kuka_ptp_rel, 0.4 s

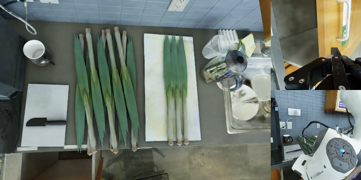R joints 43 18 34 -136 -67 131 52, 206 456 124, 56 -7 -83, -81 18 -56, 0. Camera 489 141 998, 15 -16 -97, -16 -98 14

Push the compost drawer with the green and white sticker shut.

PTP_REL {A1 6.54, A2 9.78, A3 -4.09, A4 6.75, A5 -6.95, A6 -6.09, A7 4.59}
GRIP(0.4)
